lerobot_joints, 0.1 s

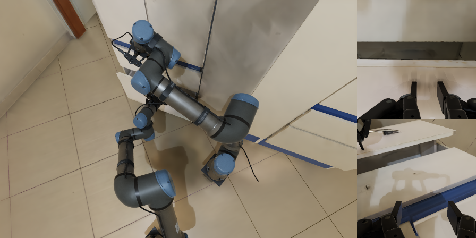R joints -77 -100 -56 -90 71 -91, 664 -376 608, 45 -24 -86, 89 21 41, 60. L joints -122 -134 -78 3 56 17, 585 -394 297, 31 -86 -41, -94 -35 0, 28. Camera 81 4 1301, 27 -30 -91, -74 -67 0
{"right_j1.pos": -76.6, "right_j2.pos": -100.4, "right_j3.pos": -55.9, "right_j4.pos": -89.7, "right_j5.pos": 70.5, "right_j6.pos": -90.7, "right_grip.pos": 69, "left_j1.pos": -122.4, "left_j2.pos": -134.0, "left_j3.pos": -78.1, "left_j4.pos": 2.5, "left_j5.pos": 56.3, "left_j6.pos": 16.5, "left_grip.pos": 32}

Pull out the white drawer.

{"right_j1.pos": -76.6, "right_j2.pos": -100.4, "right_j3.pos": -55.9, "right_j4.pos": -89.7, "right_j5.pos": 70.5, "right_j6.pos": -90.7, "right_grip.pos": 68, "left_j1.pos": -123.3, "left_j2.pos": -136.1, "left_j3.pos": -74.5, "left_j4.pos": 1.3, "left_j5.pos": 57.1, "left_j6.pos": 16.0, "left_grip.pos": 32}
